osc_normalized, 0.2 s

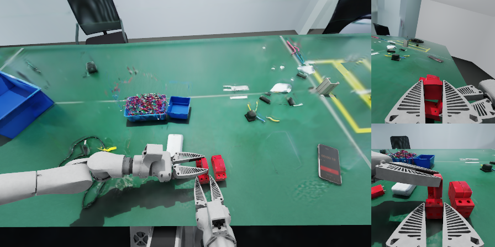R 424 -150 31, 85 15 -50, 17 -98 0, 41. L 469 -139 88, 12 -96 -24, -95 -18 24, 45. Camera 305 -114 630, 53 6 -85, 5 -100 -5

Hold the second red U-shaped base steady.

[0.000, 0.000, 0.000, 0.000, 0.000, 0.000, 1.00, -0.013, -0.008, -0.012, 0.012, -0.098, -0.007, 0.42]
